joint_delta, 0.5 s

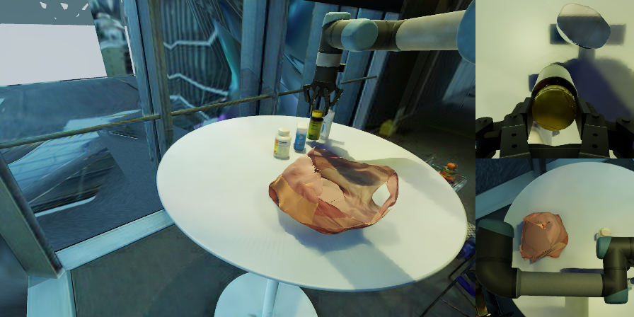R joints -208 -41 47 -95 -90 42, 778 -260 132, 0 0 -100, -94 -35 0, 37. Camera 307 477 393, 68 -53 -50, -61 -80 2

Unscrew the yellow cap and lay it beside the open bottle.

R500507516476500504463
